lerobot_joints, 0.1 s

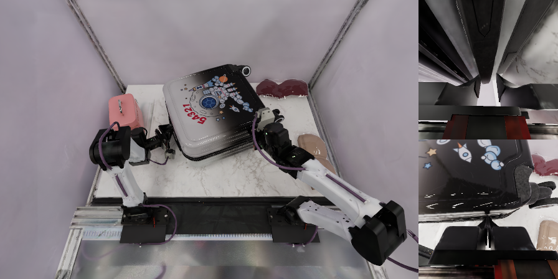R joints 32 61 41 -10 13 7, 295 -151 177, 83 28 -48, 32 -95 1, 0. L joints 8 116 31 61 61 111, 409 228 63, 56 -80 -19, -11 15 -98, 37. Camera -113 13 856, 50 3 -87, 1 -100 -3
{"right_j1.pos": 32.3, "right_j2.pos": 60.5, "right_j3.pos": 40.9, "right_j4.pos": -10.5, "right_j5.pos": 13.3, "right_j6.pos": 6.8, "right_grip.pos": 0, "left_j1.pos": 7.8, "left_j2.pos": 115.5, "left_j3.pos": 31.4, "left_j4.pos": 60.8, "left_j5.pos": 61.1, "left_j6.pos": 110.8, "left_grip.pos": 44}

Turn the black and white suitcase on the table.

{"right_j1.pos": 31.9, "right_j2.pos": 60.3, "right_j3.pos": 40.9, "right_j4.pos": -9.6, "right_j5.pos": 12.6, "right_j6.pos": 6.4, "right_grip.pos": 0, "left_j1.pos": 7.2, "left_j2.pos": 116.0, "left_j3.pos": 31.9, "left_j4.pos": 62.6, "left_j5.pos": 59.5, "left_j6.pos": 109.2, "left_grip.pos": 0}
